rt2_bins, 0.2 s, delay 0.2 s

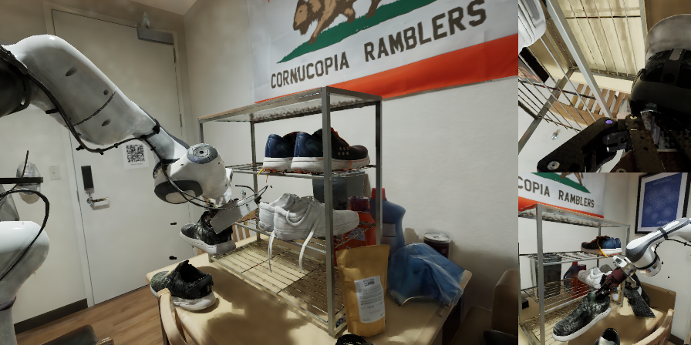R 582 33 250, 50 48 -72, -87 30 -40, 9. Camera 110 -657 514, 67 73 -12, 73 -68 -6

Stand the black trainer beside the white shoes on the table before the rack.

0 132 127 105 129 128 135 255
